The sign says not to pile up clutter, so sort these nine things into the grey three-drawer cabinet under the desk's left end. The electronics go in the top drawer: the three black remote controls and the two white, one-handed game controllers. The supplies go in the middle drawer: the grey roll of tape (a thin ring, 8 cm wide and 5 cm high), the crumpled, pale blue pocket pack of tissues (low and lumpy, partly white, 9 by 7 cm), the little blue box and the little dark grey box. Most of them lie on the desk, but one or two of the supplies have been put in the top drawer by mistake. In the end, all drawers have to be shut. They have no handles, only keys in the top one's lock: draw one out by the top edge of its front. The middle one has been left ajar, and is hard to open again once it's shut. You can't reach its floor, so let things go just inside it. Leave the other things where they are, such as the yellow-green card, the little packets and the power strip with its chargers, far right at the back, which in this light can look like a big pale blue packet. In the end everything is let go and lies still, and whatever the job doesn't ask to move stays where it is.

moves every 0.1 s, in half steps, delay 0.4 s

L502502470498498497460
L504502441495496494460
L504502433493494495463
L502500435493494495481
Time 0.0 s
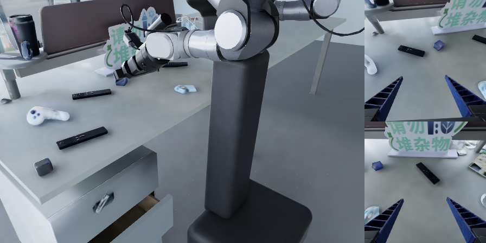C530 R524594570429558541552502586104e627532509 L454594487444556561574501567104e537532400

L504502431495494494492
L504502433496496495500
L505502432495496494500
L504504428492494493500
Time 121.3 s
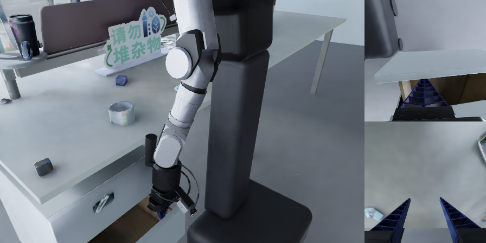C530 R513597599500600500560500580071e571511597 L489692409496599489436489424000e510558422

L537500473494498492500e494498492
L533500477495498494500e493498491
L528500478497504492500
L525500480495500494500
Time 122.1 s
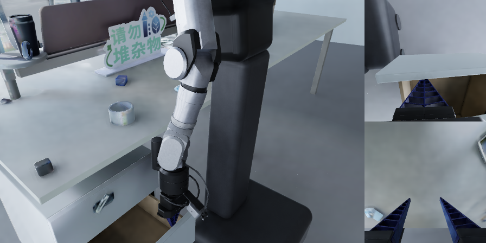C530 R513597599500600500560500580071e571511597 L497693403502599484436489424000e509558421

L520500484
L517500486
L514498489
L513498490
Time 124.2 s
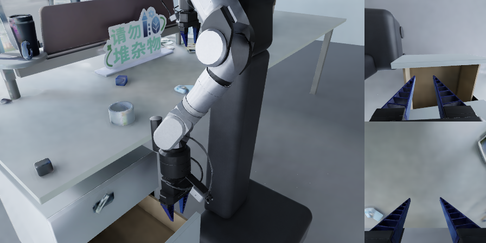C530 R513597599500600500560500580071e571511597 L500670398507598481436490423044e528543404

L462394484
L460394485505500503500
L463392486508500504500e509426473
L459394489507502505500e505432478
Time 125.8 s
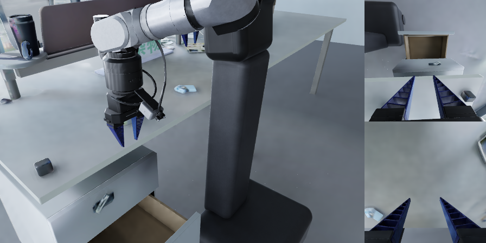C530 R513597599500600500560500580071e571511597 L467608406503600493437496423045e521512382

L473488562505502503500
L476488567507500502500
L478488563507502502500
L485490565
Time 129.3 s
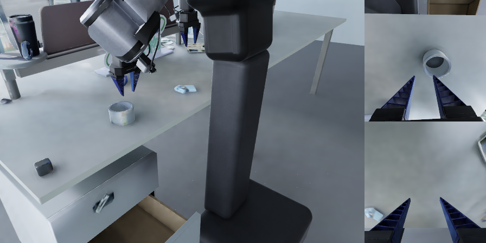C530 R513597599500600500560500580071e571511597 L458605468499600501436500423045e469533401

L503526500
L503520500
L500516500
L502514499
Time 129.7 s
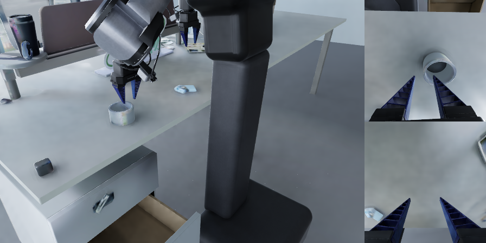C530 R513597599500600500560500580071e571511597 L458610468500600500436500423045e471535401

L501514502
L503514500
L501512502
L500508500
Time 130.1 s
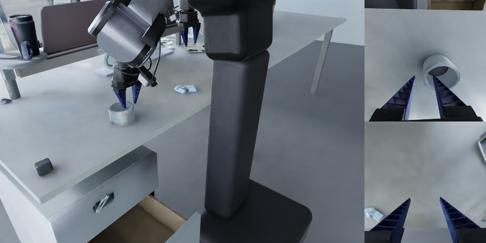C530 R513597599500600500560500580071e571511597 L458613467500600500436500423045e472536402

L501504502
Le507508505
hold
hold
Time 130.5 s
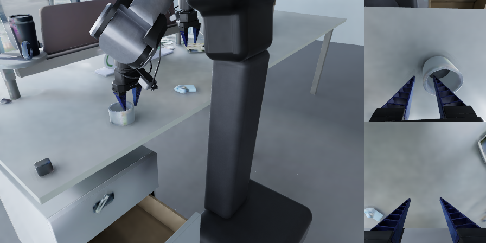C530 R513597599500600500560500580071e571511597 L458616467500600500436500423045e473537402

hold
L499500498500500500460
L499500498500500500460
L500500500500500500468
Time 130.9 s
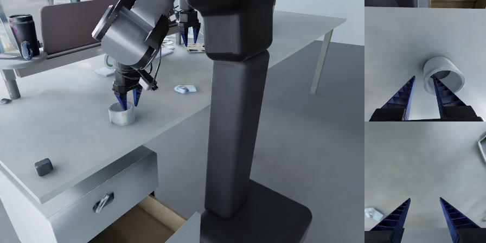C530 R513597599500600500560500580071e571511597 L459616468500600500436500423045e474537402

L500500500500500500488
L500500500500500500493
L500500500500500500493
L500500500500500500493
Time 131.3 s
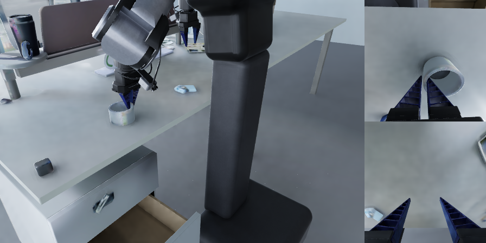C530 R513597599500600500560500580071e571511597 L459616467500600500436500423010e474537402

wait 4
L500458487
L497418474
L493432455
L495466438
L500484439
L497490438
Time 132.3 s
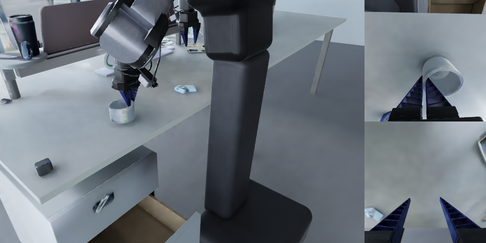C530 R513597599500600500560500580071e571511597 L459611466501600500436501423008e474535400

L495496432
L498500433e546460464
L502502435e552466469
L505504432
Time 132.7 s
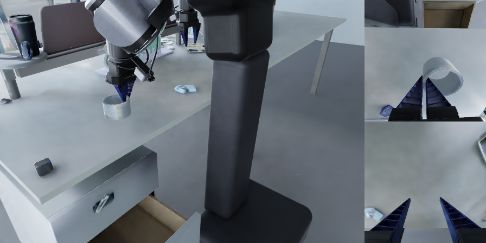C530 R513597599500600500560500580071e571511597 L458604454500600501436500423008e477523390

L505504435
L511506436
L515508432
L518510435
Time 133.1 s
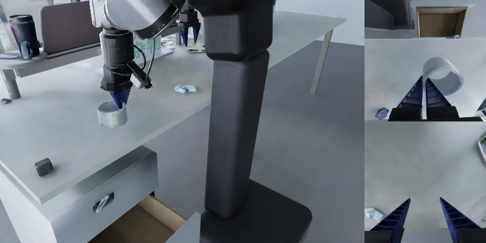C530 R513597599500600500560500580071e571511597 L457604441500600501436500424008e486513383

L520512438
L525514437499500498493
L524512440
L527516443497512500493e539482498
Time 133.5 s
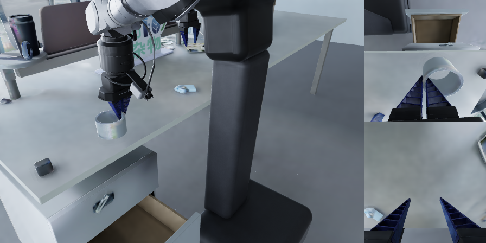C530 R513597599500600500560500580071e571511597 L460605427500600500436500423008e497504378

L531520442496522498493e533482500
L532520447495520497493
L531530452496520498493
L534544456496524498493
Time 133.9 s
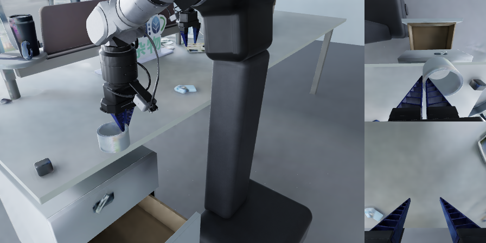C530 R513597599500600500560500580071e571511597 L464608416500600500434500425008e504499377

L533542461495522497493
L527550476496522498493
L524562489494524499493
L523558494496520498493
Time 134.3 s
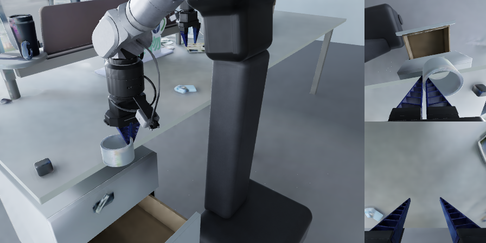C530 R513597599500600500560500580071e571511597 L470614404501600496420498440008e509498377

L519558505499522498493
L514566512497526500493
L515562516497522500493e510562515
L514562517497522500493e513564520
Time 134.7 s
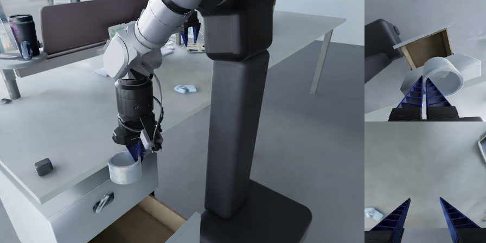C530 R513597599500600500560500580071e571511597 L475624400500600492412497452008e509502378

L512566516494524499493
L511560517496522501493
L512560519497522500493
L514566517497524500493
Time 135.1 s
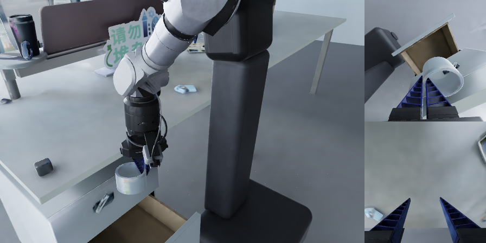C530 R513597599500600500560500580071e571511597 L478636402499599490405495468008e510513380

L509560518497522500493
L514562517496522501493
L512568519497526502493e510556538
L514562517497522500493
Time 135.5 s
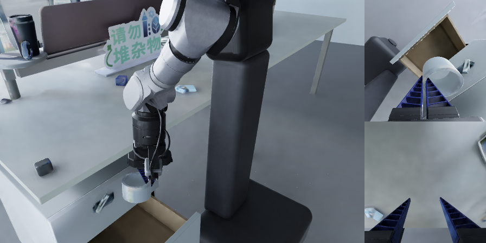C530 R513597599500600500560500580071e571511597 L480651405496599486401494488008e511526386

L510560513496522501493
L508566517495526504493
L512562516497522502493
L509562511496522501493
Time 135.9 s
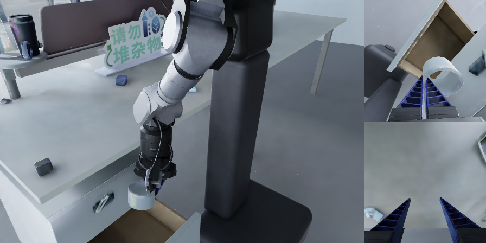C530 R513597599500600500560500580071e571511597 L482662408493599485400493503008e512535392

L505564506496524501493
L505558509498522501493
L504534502498512501493
L503528500
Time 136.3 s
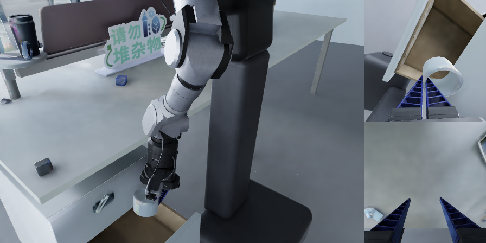C530 R513597599500600500560500580071e571511597 L484676410488598483403492522008e511545401

L500530503500502500493
L497530502500504500493
L497524500
L500520500
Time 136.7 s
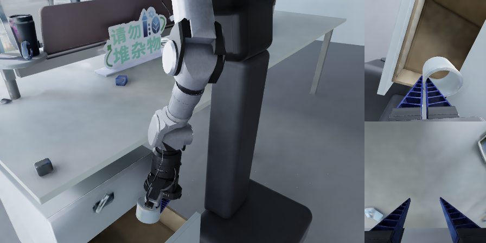C530 R513597599500600500560500580071e571511597 L485685411485597483406491532008e509551409

L500516503
L497512502
L497512502498502501493
L498512501
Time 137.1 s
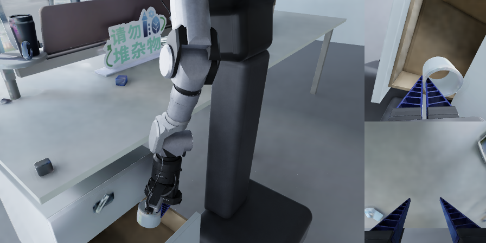C530 R513597599500600500560500580071e571511597 L485690411485597483406491534008e507555415

L500512503
L497508500
L496504501
hold
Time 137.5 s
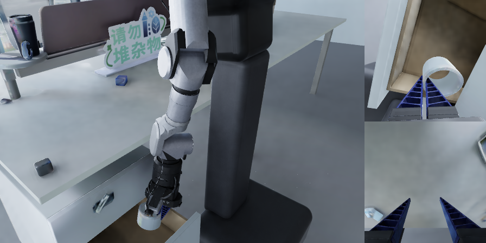C530 R513597599500600500560500580071e571511597 L485692412485597483407491535008e506557419

L497500502
hold
hold
L497500502501500502534
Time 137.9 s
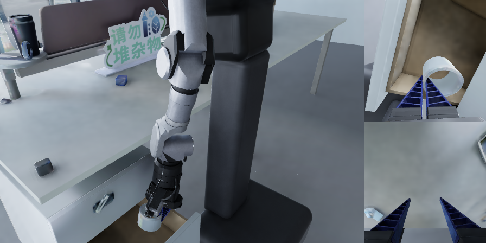C530 R513597599500600500560500580071e571511597 L485693411485597482407492535008e505558422

L498500501501500502534
L501500502500500500525
L502500499500500500507
hold
hold
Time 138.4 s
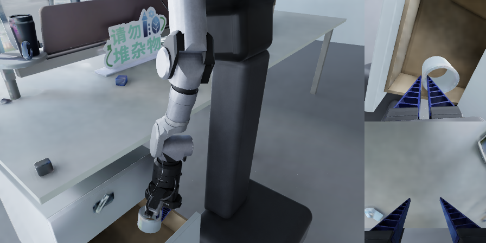C530 R513597599500600500560500580071e571511597 L484693412484597483407490535033e505558422

hold
L499452498
L498404497
L498372494e547406359
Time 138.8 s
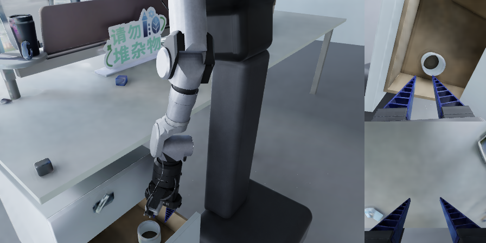C530 R513597599500600500560500580071e571511597 L485693412484597483407490535040e505558421

L496364501e536402380
L488368491e520404403
L479378486
L477384480
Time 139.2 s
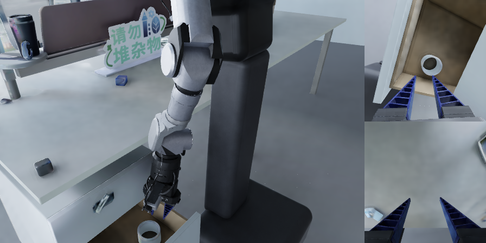C530 R513597599500600500560500580071e571511597 L484683410484597482406491534040e509551409

L478386479
L480386478
L480386478e500404462
L474386487e498406471
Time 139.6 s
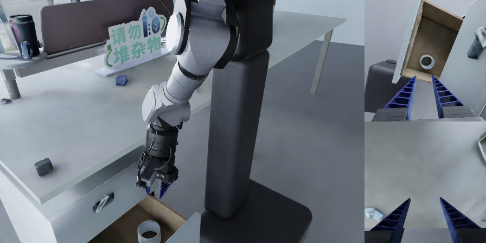C530 R513597599500600500560500580071e571511597 L481655406484597483407491534040e513529388

L472386494
L467398523
L465410546502504499500
L465438566506512498500
